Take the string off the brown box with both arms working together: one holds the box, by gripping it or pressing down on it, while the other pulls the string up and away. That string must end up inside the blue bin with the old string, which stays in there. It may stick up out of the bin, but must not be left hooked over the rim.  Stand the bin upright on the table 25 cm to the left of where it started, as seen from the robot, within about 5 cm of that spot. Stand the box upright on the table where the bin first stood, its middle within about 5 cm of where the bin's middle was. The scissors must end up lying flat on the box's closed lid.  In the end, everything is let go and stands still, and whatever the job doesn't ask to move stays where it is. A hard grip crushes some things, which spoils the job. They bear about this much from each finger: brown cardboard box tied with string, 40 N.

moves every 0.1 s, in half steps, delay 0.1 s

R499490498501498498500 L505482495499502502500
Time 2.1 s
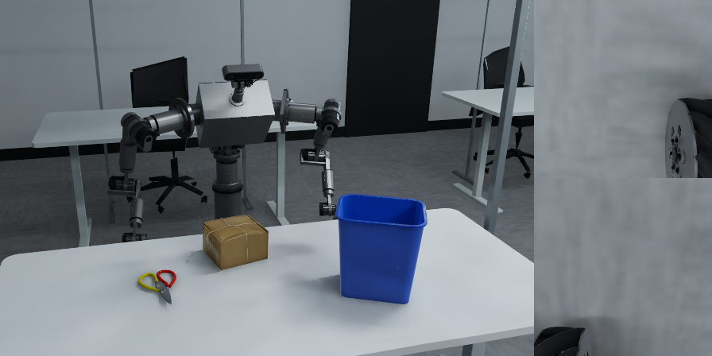C520 R377827743503599486403499475072e356716813 L580829823502599489404499471072e565707884

R496478499503494497500 L505466489500504506500
R488456497503488495500 L515430475501508513500
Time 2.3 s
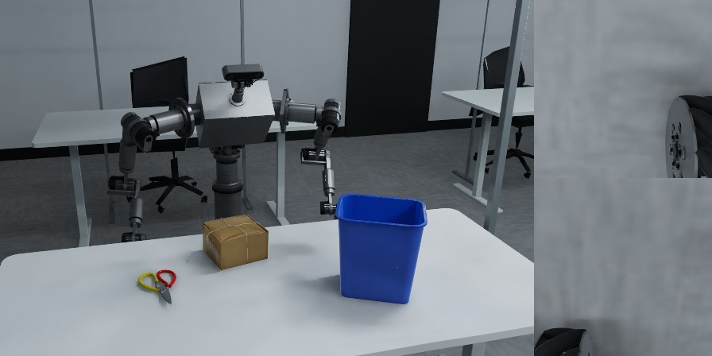C520 R377825742504599486404500474072e354716813 L581826823500599489404498472072e568706885

R485440494506484493500 L523400467500512516500e599470516
R478420490506478491500 L534382457497516518500e622464510
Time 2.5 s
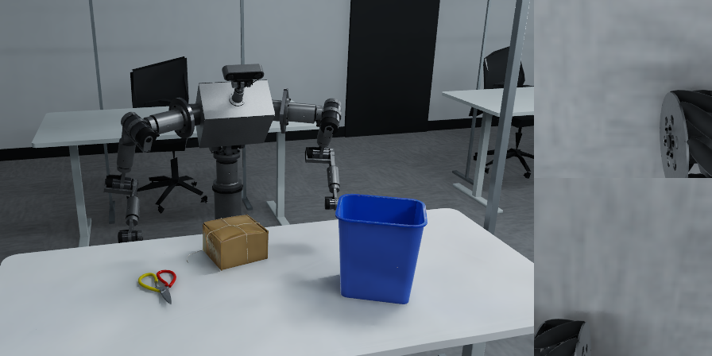C520 R376819742507599489405504468072e350714812 L583815819494599489403491477072e577703887

R475406487508476488500 L541378455499520520500
R469402483508474486500 L551380448498518522500
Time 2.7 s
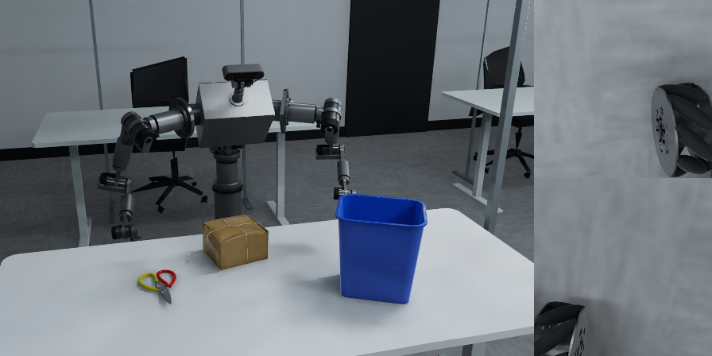C520 R374809741513599493409509460072e342712810 L587803815485598490403483484072e590699886

R466402479506472485500 L560382446496518522500
R462406473504472485500 L558380445497518520500
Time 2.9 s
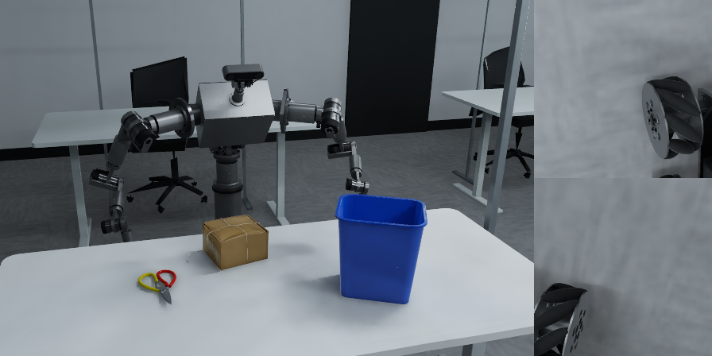C520 R371799739519598497414516452072e334710807 L593790809476597490404475490072e603695883

R458408470504472485500 L555378449497516518500
R460408473504474486500 L547374450496512515500
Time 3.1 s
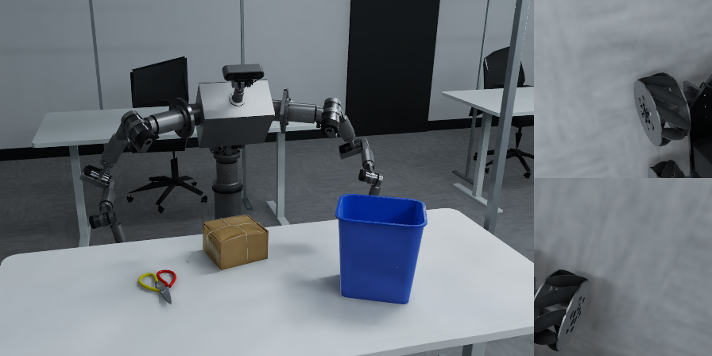C520 R366789736526597501420522444072e327707802 L599777804469595491405468496072e614689879

R462406473504476486500 L540372453496512515500
R466404474504478486500 L530368456496510514500
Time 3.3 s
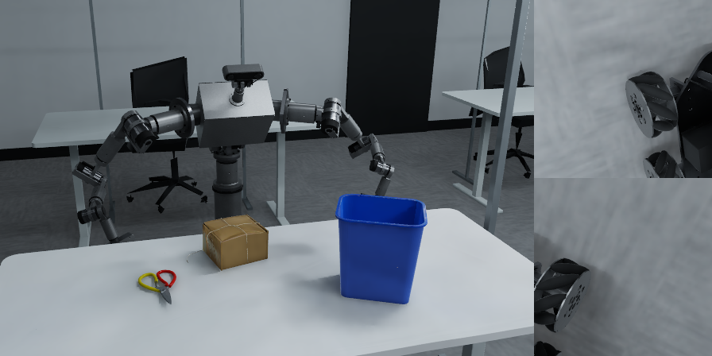C520 R363779733530595505427527438072e321703797 L603764799462592492407462501072e622684875

R469402475502480486500 L524366457495508511500
R477400477501480488495 L515366460495508509500
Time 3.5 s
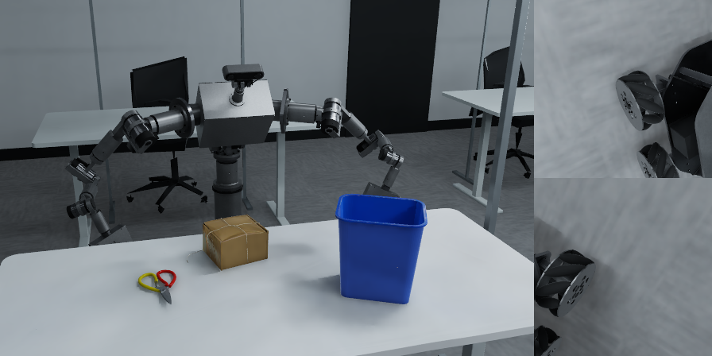C520 R359769730535593508433531433072e316700792 L605750795458590492409459505072e629679871

R483400479501482490495 L513364460495506509500
R487398478501486490494 L503364459496506507500
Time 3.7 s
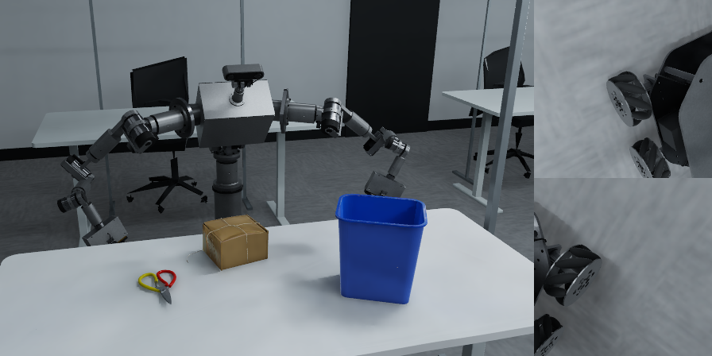C520 R357758727538592511438534429068e312696787 L606735791455589492411456508072e634674867

R491398479501486490495 L494366459497506505500
R499398479500488492492 L477374448495508503500
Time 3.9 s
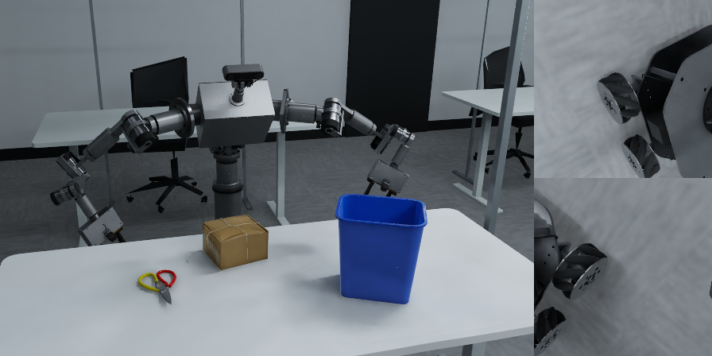C520 R357747725541590513443537426064e309693782 L606721787453588492412454510072e639668862

R503398480500490494493 L463380436494510500500
R508400479500490494490 L444402423490514499500
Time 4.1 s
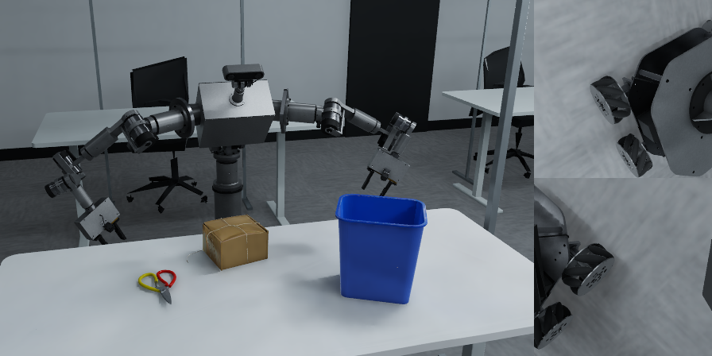C520 R357736723543589515446539425058e307690776 L602708780452587492413453514072e643661854

R514400479499490496492 L431420411488516497500
R526400482497486495490 L419442410489518495500
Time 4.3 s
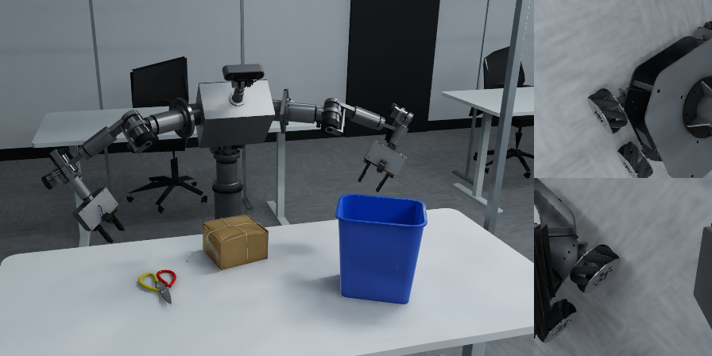C520 R358726721544588517449540424051e305687769 L594699770452587490414455522072e647651844

R536404483496484493491 L411458409489516493500
R552414483496478491489 L402468419492516492500
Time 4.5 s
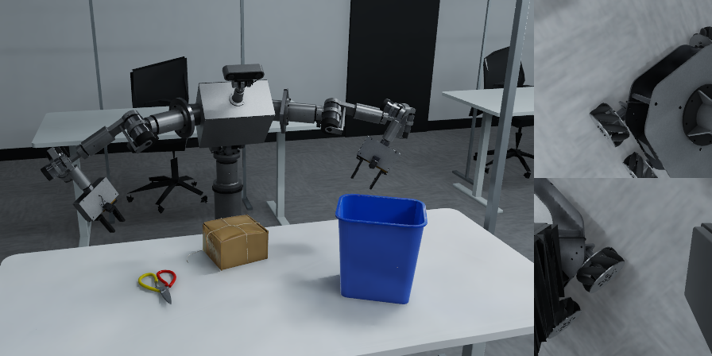C520 R362715719546587518454540421044e305683761 L584694760453587488414458529072e648637833

R562420484496472491492 L394472426494516492500
R575432485495466488491 L384478438494514492500
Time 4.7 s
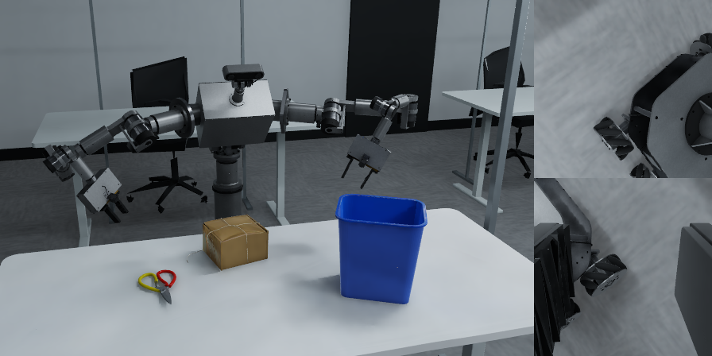C520 R369706716547586521464540416037e304678753 L572691751454588488415461536072e644622821

R583444485493462486492 L380480447494514492500
R589458487492460485492 L372482459493514494500e414396398
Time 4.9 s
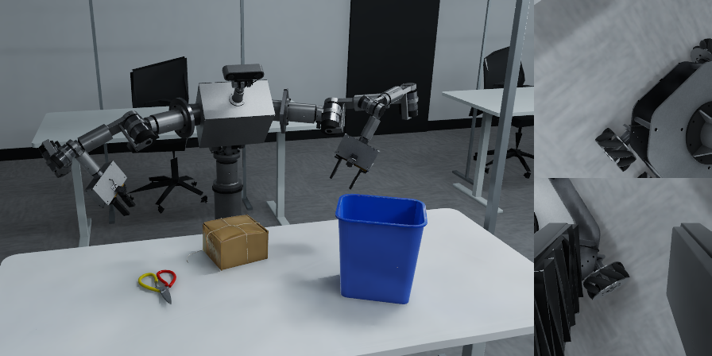C520 R378700714550583525477540411030e304670745 L560689745456589487416464541072e637610809

R590468487492458485494 L368486468493514494500e401408405
R589474487492458485493 L368490483492516492500
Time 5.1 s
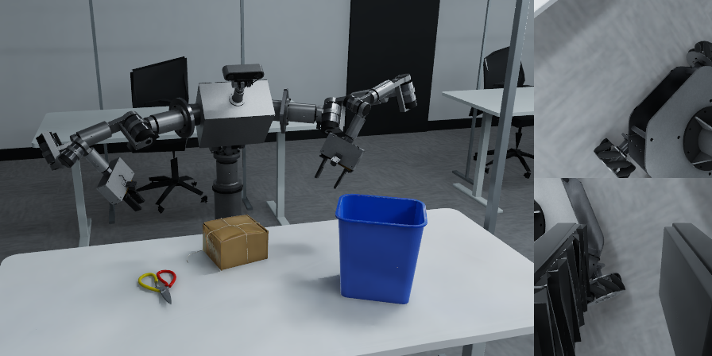C520 R389695712552581529494537407025e305658738 L545687741456589487418466546072e627600799

R588478489492460485495 L363492492492516492500
R588480489492460485494 L362498506490518491500
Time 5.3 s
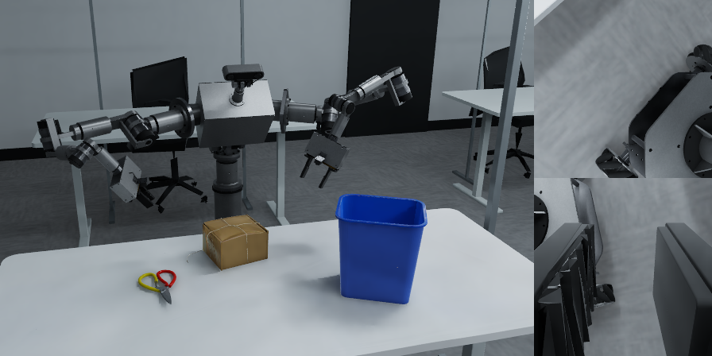C520 R399692710552578533510533406021e308644731 L530686740458590487420470551072e615593790

R588482489492460483495 L361502514490520491500
R590482487493460481493 L365502509488520491500
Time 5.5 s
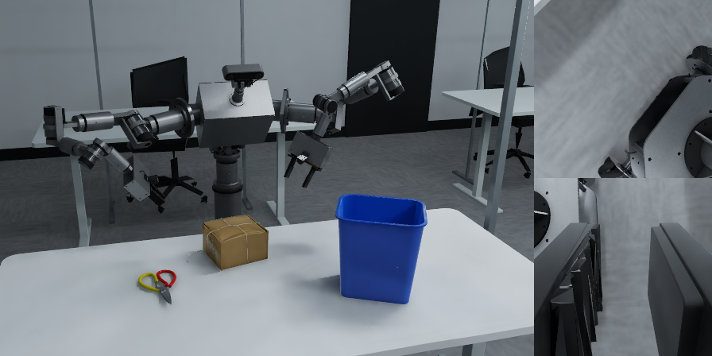C520 R408690709552576538526529408017e315634724 L516686741459590486423474558072e602587784

R591480485493462479494 L363498502488522491500
R591480485493462479495 L367490479488522491500
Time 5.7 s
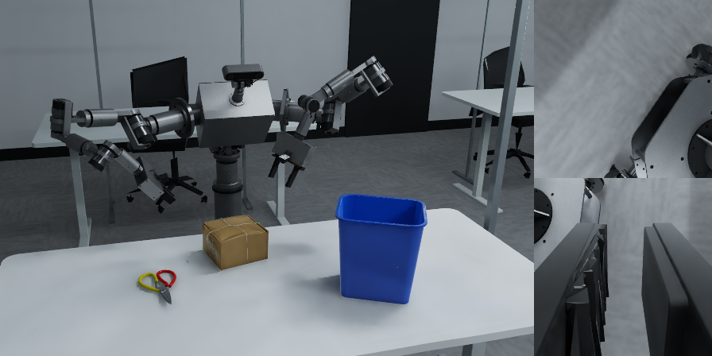C520 R418688706553573543541523411012e323628717 L501686741461591485427480565072e588584779

R593482486492462477500 L370484461490520491500
R587482486492466477500 L369480454490518491500
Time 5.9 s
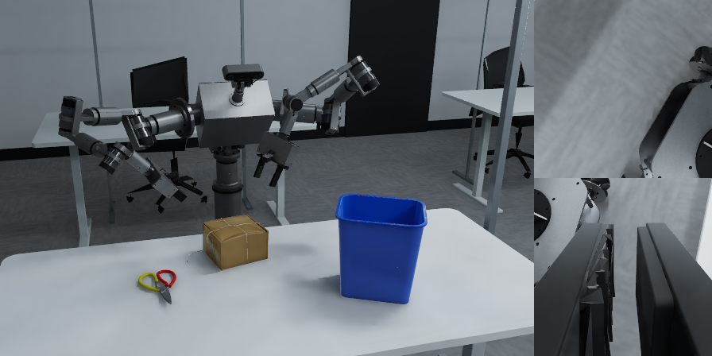C520 R428685704553570547554515417008e333626711 L488684736463592483432485571072e575585774

R578484488493470479500 L368480452491518494500
R565486491494476484500e569522467 L368480452491518494500e381548464
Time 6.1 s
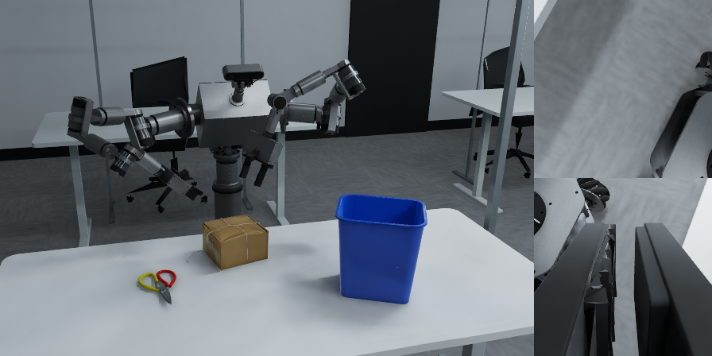C520 R437683702553568551564508423007e342626707 L474681731465592482436490577072e562589770

R553490494495480486500e557528474 L372480451491518494500
R536494497497486489493 L389484459493516494500
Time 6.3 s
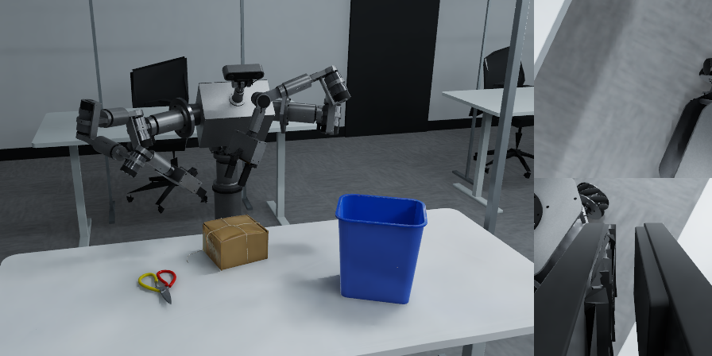C520 R443681701553566554570502428007e348628704 L461679725466592481442495581072e550594767

R521498499500490494493 L404488466495512495500
R508498500501494496500 L434492478497508495500e409526521
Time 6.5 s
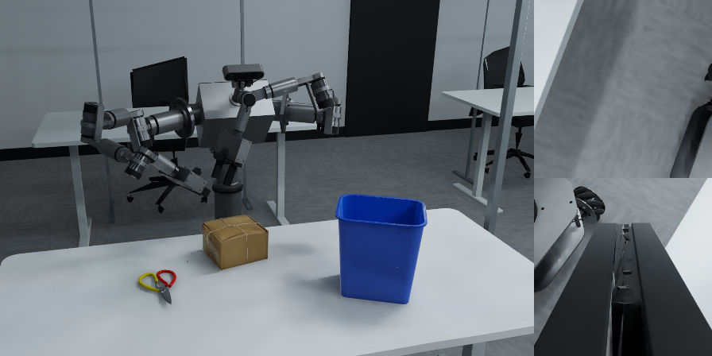C520 R445681700553565555572500430000e351629703 L450678721467593481446498584072e539599767

L458494488499504498500e435510526
R497502503e496514499 L482494491
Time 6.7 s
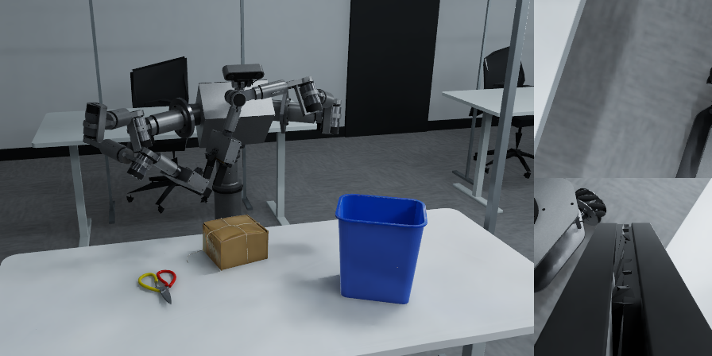C520 R446681700552565555572500431000e352630703 L445677720468593481448499585072e532601769

R497502503e496514499 L496498499
R499502504
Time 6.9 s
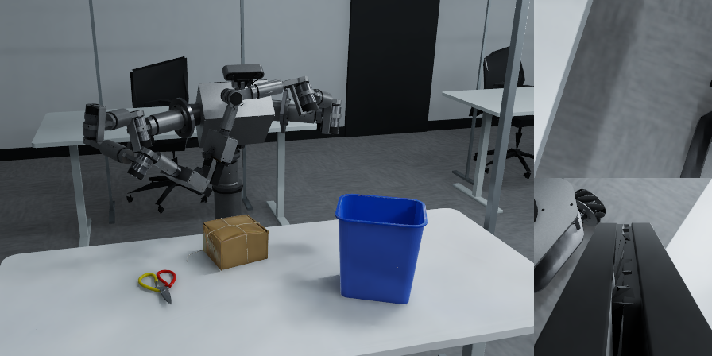C520 R446681700553565555573499431000e352631702 L444677719468593480448500585072e530601770

hold
hold
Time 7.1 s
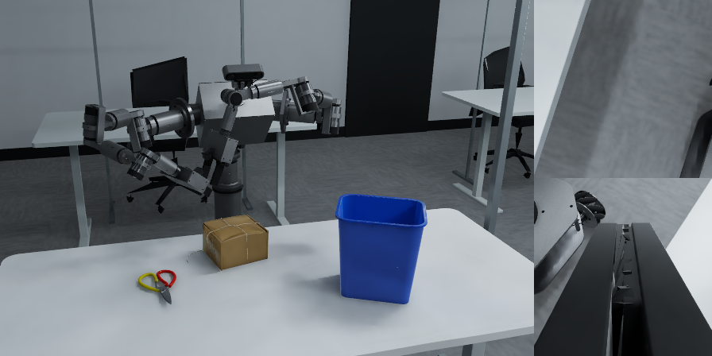C520 R446680700553564555573500431000e352631702 L444677720468593481448500585072e530601770

hold
hold
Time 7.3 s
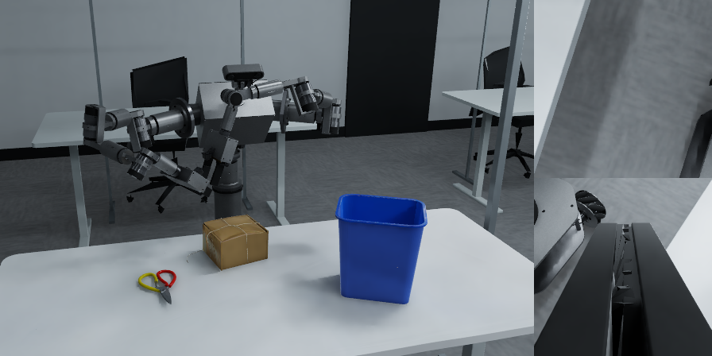C520 R446681700553564556573500431000e352631702 L444677720468593481448500585072e530601770

B505500501
B510499501
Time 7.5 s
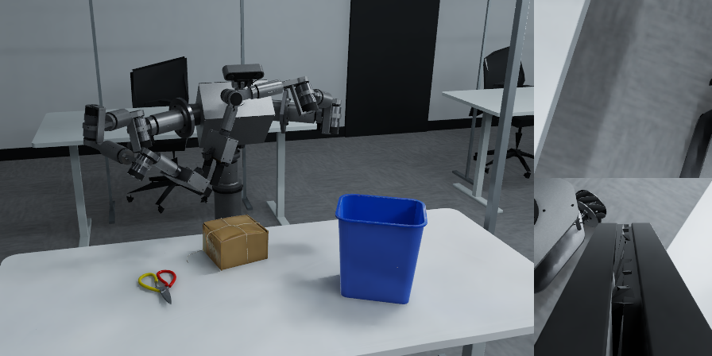C520 R446681701553564556573500432000e352631702 L444677720468593481448500585072e530601770

B515499501
B518498500
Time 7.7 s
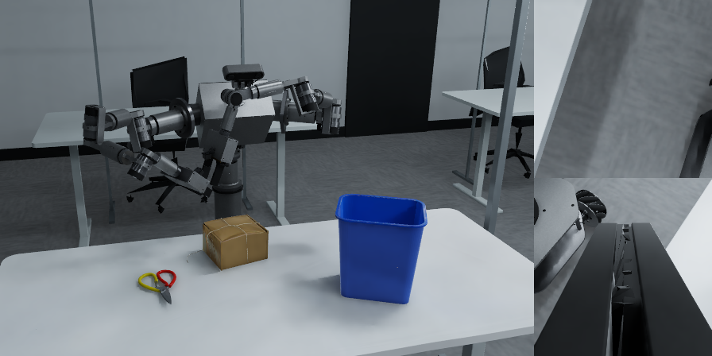C520 R447681699553564556573500432000e352631701 L445677718468593481448500585072e530601768

B519498500
B519498501
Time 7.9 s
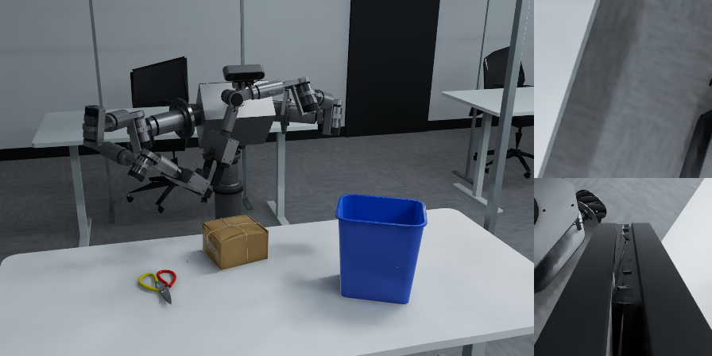C520 R447681697553564556573500432000e353631699 L445677716468593481448500585072e531601766

B519498501
B519498501
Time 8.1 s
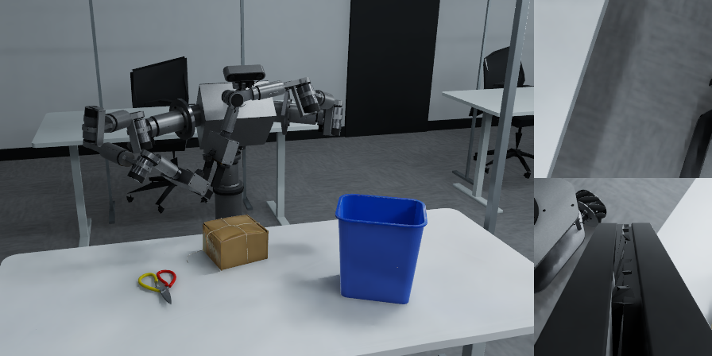C520 R448681694553564556573500432000e353631696 L446677713468593481448500585072e531601764

B519497500
B519497500
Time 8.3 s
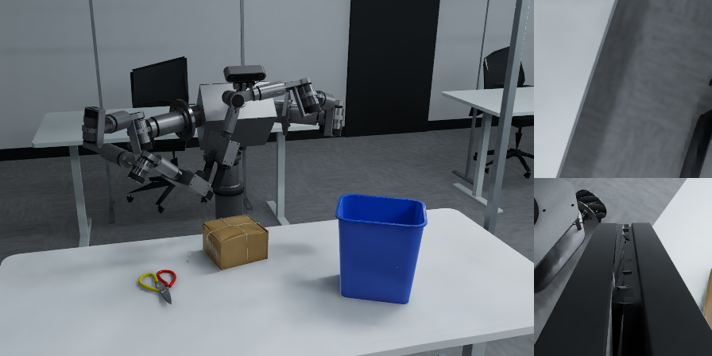C520 R448681692553564556573500432000e354631694 L446677711468593481448500585072e532601761

B518497500
B518498500
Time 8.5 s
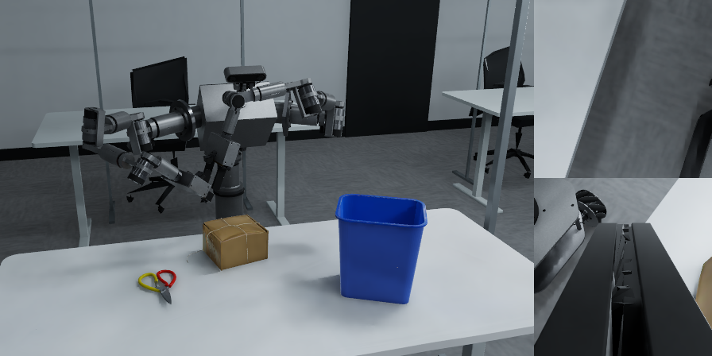C520 R449681689553564556573500432000e354631691 L447677708468593481448500585072e532601759

B518498501
B519498500
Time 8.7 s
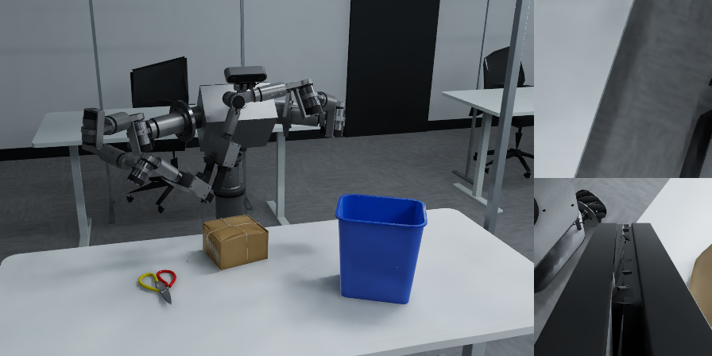C520 R449681687553564556573500432000e355631689 L447677706468593481448500585072e532601756

B519498500
B519497501
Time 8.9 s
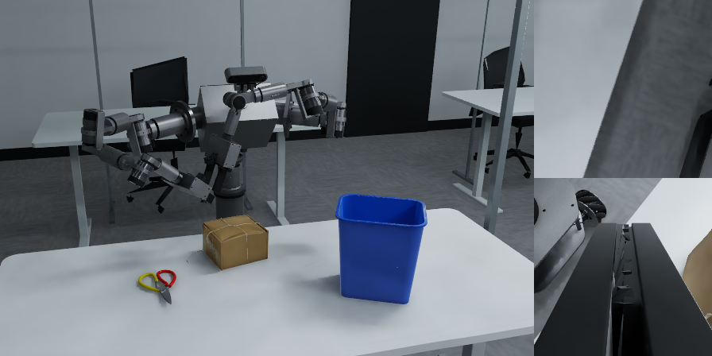C520 R450681685553564556573500432000e355631686 L448677704468593481448500585072e533601754

B519497501
B519497500
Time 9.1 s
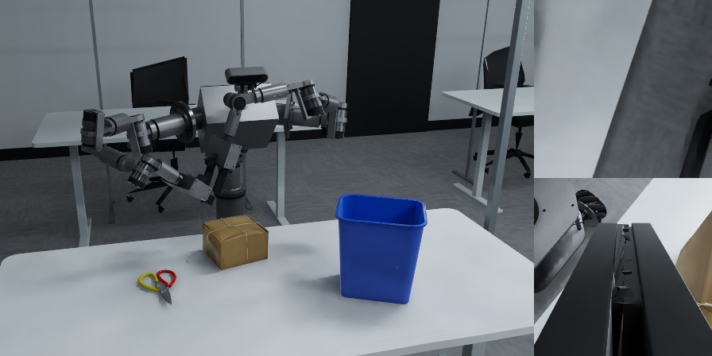C520 R450681682552564556573500432000e356631684 L448677701468593481448500585072e533601752

B519498500
B519498500
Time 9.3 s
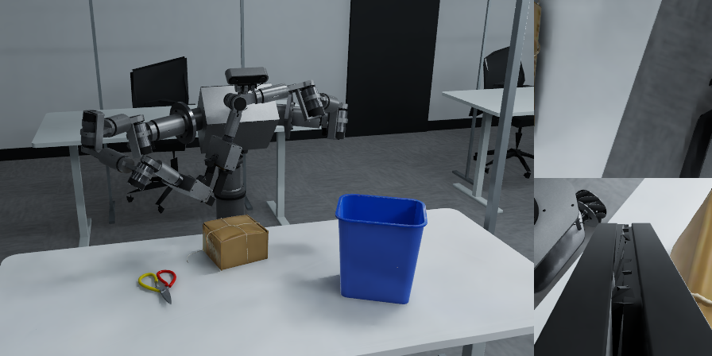C520 R451681680552564556573500432000e356631681 L449677699468593481448500585072e534601749

B518498501
B518497501
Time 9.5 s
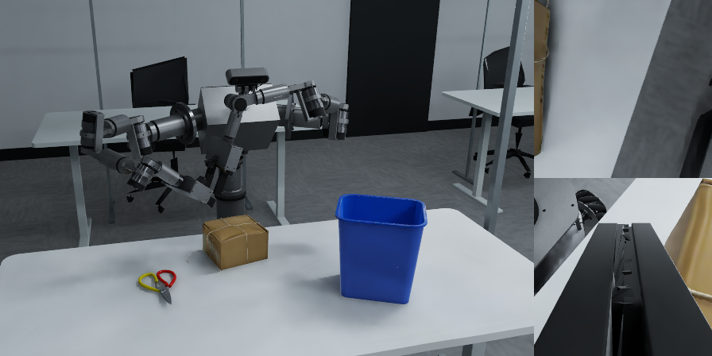C520 R451681677552564556573500432000e357631679 L449677696468593481448500585072e534601747

B518497500
B519497500
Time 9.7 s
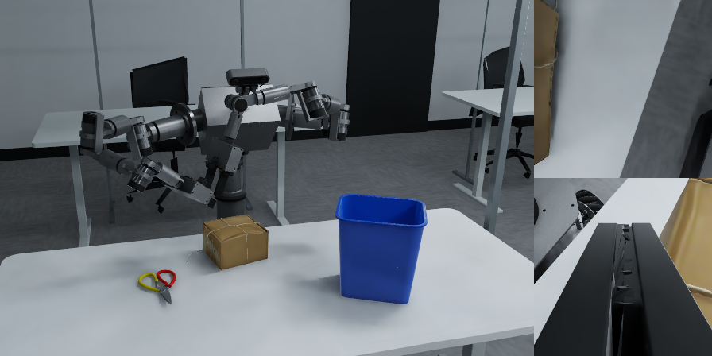C520 R452681675552564556573500432000e357631676 L450677694468593481448500585072e535601744

B519498501
B519498501
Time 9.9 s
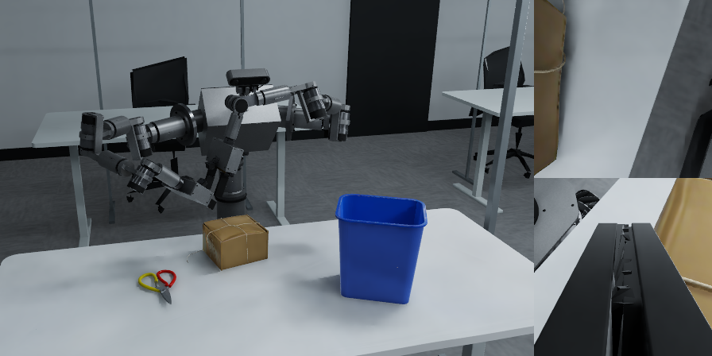C520 R452681673552564556573500432000e357631674 L450677692468593481448500585072e535601742

B519498500
B519497500
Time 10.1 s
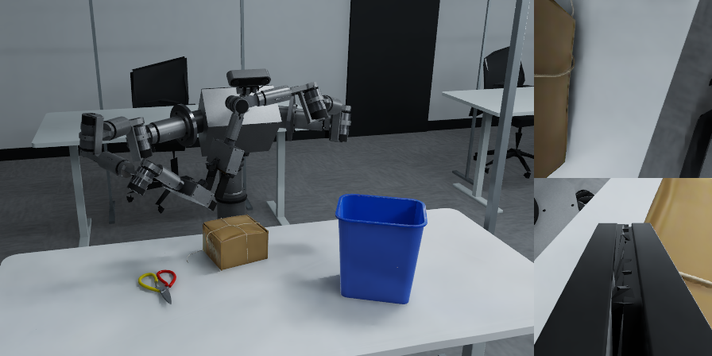C520 R453681670552564556573500432000e358631672 L451677689468593481448500585072e536601740

B519497500
B519497500
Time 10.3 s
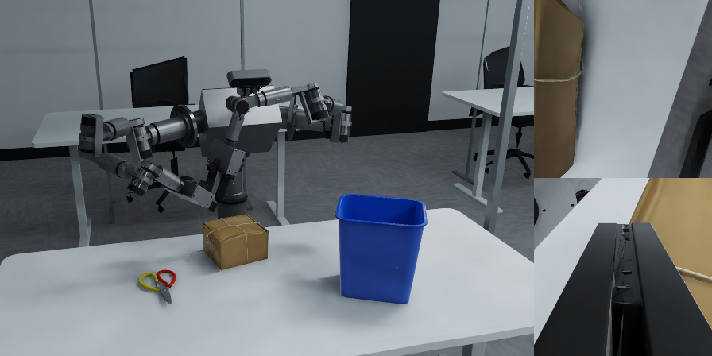C520 R453681668552564556573500432000e358631669 L451677687468593481448500585072e536601737

B519498501
B518498501
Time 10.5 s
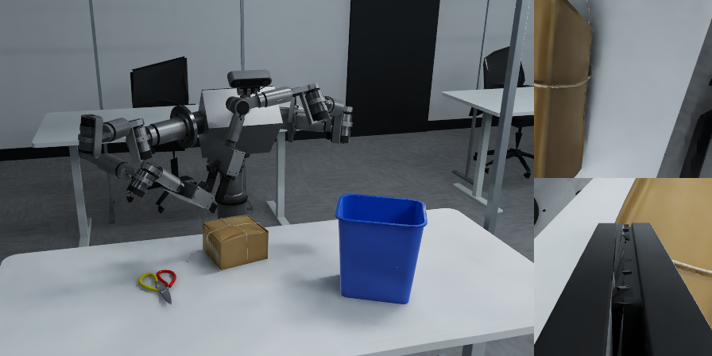C520 R453681665552564556573500432000e359631667 L451677684468593481447500585072e537601735

B518498500
B518497500
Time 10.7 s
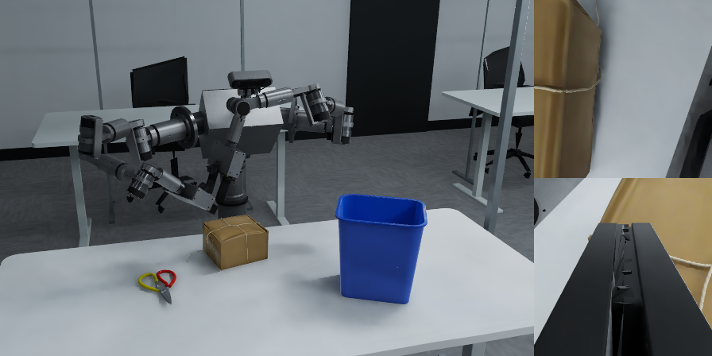C520 R454681663552564556573500432000e359631664 L452677682468593481447500585072e537601732

B519497501
B519497501
